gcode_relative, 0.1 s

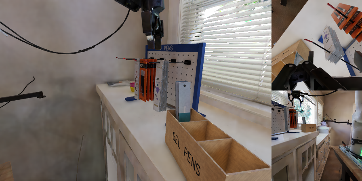R 565 -128 276, 0 -12 -99, 93 35 -4, 71. Camera 163 -463 272, 66 70 -27, 73 -68 0

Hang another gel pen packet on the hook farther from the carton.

G91 G1 X-2.6 Y-10.2 Z-1.4 A-0.5 B-0.3 C-4.2 S70.3
